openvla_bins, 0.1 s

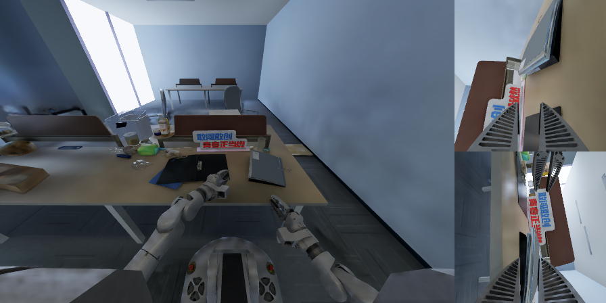R 244 255 677, -31 -46 83, 8 -88 -46, 29. L 0 138 761, 47 -22 86, 3 97 24, 36. Base. Camera 636, 0 -84 -55

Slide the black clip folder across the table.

125 129 125 130 130 128 72 121 127 127 123 128 121 82 128 128 128
